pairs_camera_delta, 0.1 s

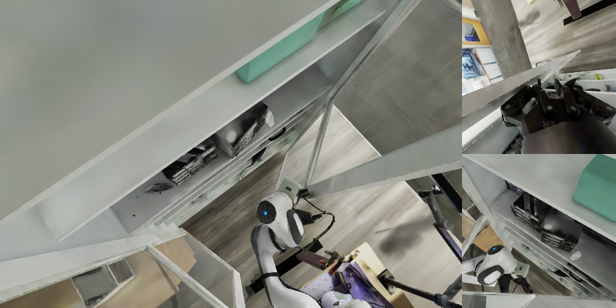R 286 165 1069, 53 -4 85, -79 34 51, 39. Camera 1124, 0 -24 -97

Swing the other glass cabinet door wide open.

position x=+35 y=+9 z=-5 rotation rx=+2.0 ry=-2.4 rz=-1.1 grip=+1
